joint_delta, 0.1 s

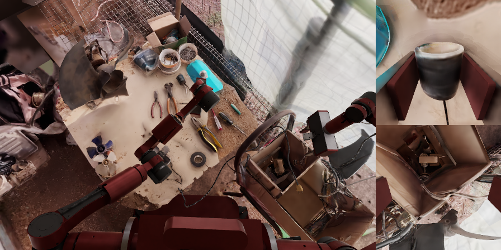R joints 17 37 -16 -94 105 83 -54, 422 -452 98, 0 11 -99, 100 6 1, 92. L joints -141 -127 120 -51 6 96 53, 624 -6 25, 27 -8 -96, -95 13 -28, 36. Camera 43 43 1106, 40 0 -92, 4 -100 2

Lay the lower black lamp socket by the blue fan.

L506503496441503556493464
